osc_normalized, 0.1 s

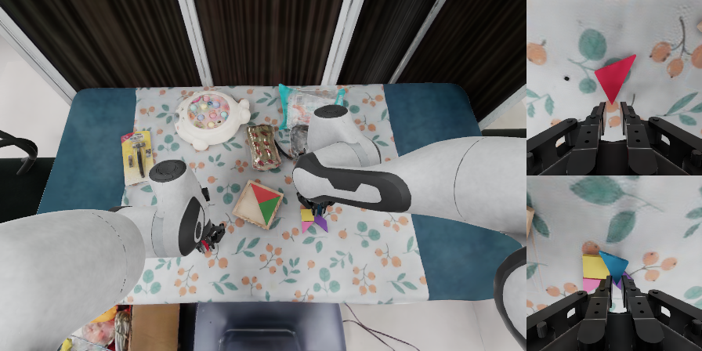R 475 -184 42, -36 -5 -93, 13 -99 0, 11. L 380 133 36, -25 -6 -97, 22 -98 0, 18. Camera 226 -21 840, 41 -1 -91, -2 -100 0

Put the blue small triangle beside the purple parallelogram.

[-0.006, -0.033, -0.006, 0.000, 0.003, 0.047, 0.99, 0.001, -0.002, 0.001, 0.000, 0.000, 0.000, 0.59]
